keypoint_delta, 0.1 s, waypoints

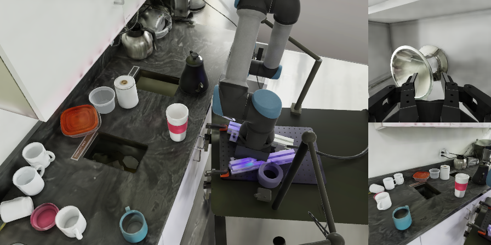R 361 1095 1334, 16 85 50, -27 53 -80, 38. Camera 1018, 0 78 63, 100 0 0

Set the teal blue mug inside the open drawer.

R494479487503496505501501498
